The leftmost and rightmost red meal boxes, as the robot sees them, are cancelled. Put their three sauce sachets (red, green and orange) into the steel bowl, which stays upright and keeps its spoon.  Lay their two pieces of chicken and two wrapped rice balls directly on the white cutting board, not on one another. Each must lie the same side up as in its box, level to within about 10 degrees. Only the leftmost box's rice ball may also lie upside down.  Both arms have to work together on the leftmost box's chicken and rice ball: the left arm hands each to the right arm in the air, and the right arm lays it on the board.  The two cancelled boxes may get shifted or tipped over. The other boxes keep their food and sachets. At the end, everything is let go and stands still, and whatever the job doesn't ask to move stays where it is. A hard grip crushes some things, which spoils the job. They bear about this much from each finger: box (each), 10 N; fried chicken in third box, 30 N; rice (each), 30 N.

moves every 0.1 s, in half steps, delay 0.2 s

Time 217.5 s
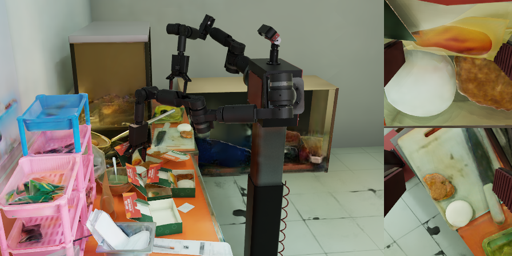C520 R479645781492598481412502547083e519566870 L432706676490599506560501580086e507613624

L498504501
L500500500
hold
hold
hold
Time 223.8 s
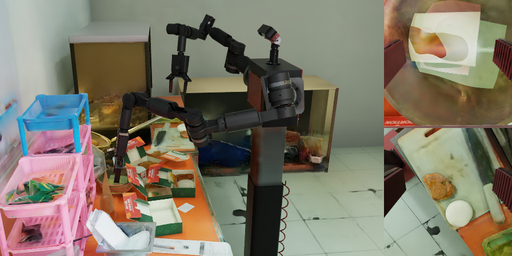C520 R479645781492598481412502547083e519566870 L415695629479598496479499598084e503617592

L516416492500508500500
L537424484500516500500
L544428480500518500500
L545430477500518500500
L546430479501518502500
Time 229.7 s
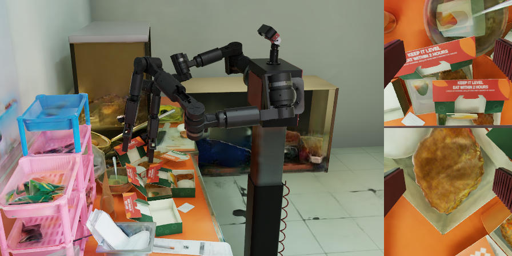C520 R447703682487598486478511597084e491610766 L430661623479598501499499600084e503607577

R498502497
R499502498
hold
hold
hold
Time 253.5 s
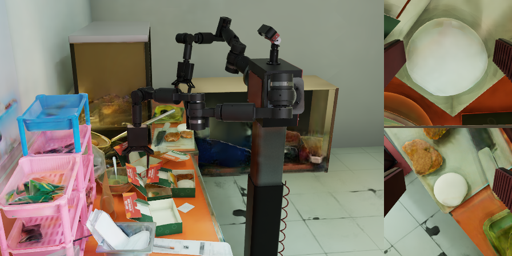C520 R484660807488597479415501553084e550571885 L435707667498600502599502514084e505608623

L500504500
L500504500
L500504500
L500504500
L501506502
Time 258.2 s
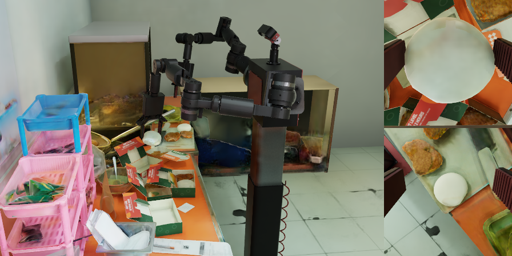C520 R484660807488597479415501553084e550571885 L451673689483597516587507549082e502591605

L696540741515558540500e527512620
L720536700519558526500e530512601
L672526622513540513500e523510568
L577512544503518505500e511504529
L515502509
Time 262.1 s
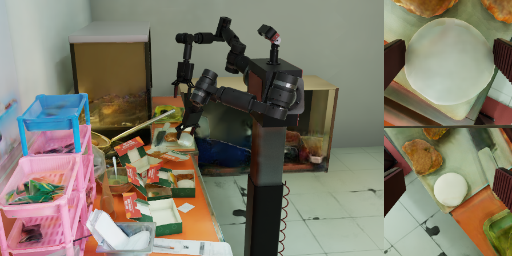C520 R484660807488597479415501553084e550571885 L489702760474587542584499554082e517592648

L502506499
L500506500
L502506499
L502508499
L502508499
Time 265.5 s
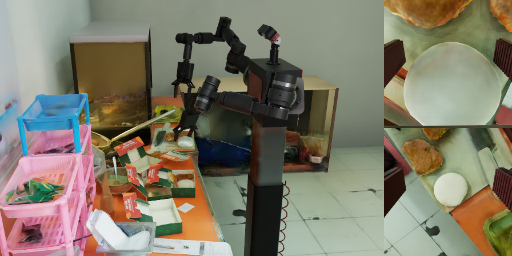C520 R484660807488597479415501553084e550571885 L487703764474587541583499555085e519594650

L545416456
L545416451
L543416452
L543418452
L527452472
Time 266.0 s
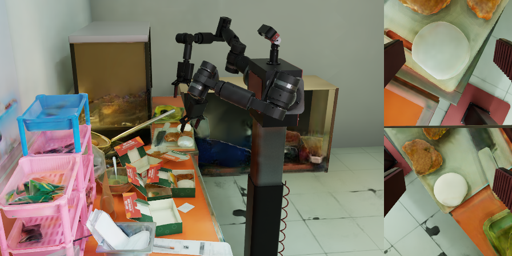C520 R484660807488597479415501553084e550571885 L498685753475588541583499555085e515580642

L506484491
hold
hold
hold
hold
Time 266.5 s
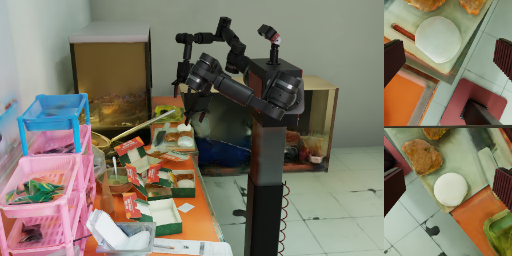C520 R484660807488597479415501553084e550571885 L502678750474587542584499555085e514572637

hold
hold
hold
hold
hold
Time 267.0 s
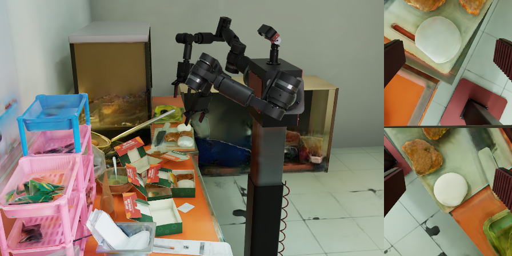C520 R484660807488597479415501553084e550571885 L501678750474587542584499555085e514572637

hold
hold
hold
hold
hold
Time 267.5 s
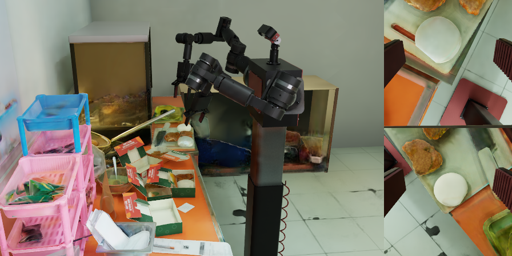C520 R484660807488597479415501553084e550571885 L501678750474587542584499555085e514572637

done
